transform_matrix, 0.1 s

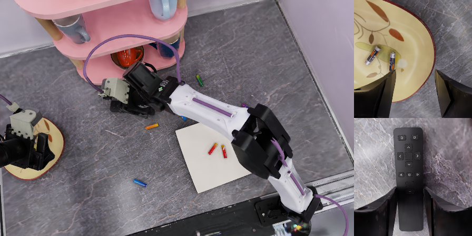R 427 79 24, 25 59 -77, 93 -36 3, 38. L 345 375 67, 35 -26 -90, -52 -85 4, 59. Camera 155 13 746, 27 -8 -96, -26 -97 1
right matrix: 0.255 0.934 0.250 0.427 0.726 -0.356 0.589 0.079 0.639 0.031 -0.769 0.024; gripper: 0.038
left matrix: 0.777 -0.524 0.349 0.345 -0.456 -0.850 -0.262 0.375 0.435 0.045 -0.899 0.067; gripper: 0.059

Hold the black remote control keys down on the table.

right matrix: -0.013 0.954 0.301 0.427 0.644 -0.222 0.732 0.074 0.765 0.203 -0.611 0.074; gripper: 0.000
left matrix: 0.779 -0.372 0.505 0.343 -0.223 -0.917 -0.332 0.339 0.586 0.146 -0.797 0.085; gripper: 0.060
